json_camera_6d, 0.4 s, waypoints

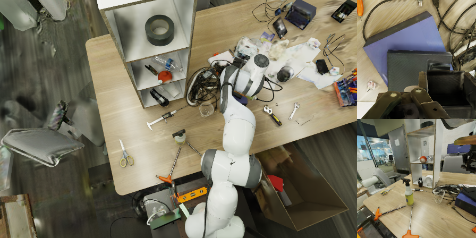R 339 -190 1227, -2 18 98, -89 -45 6, 36. Camera 1427, 2 -27 -96
{"arm": {"position": [0.339, -0.190, 1.227], "rotation": [-0.450, 0.877, -0.168, -0.893, -0.447, 0.058], "gripper": 0.036}}

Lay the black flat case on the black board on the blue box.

{"arm": {"position": [0.329, -0.124, 1.366], "rotation": [-0.494, 0.864, -0.101, -0.869, -0.486, 0.089], "gripper": 0.000}}
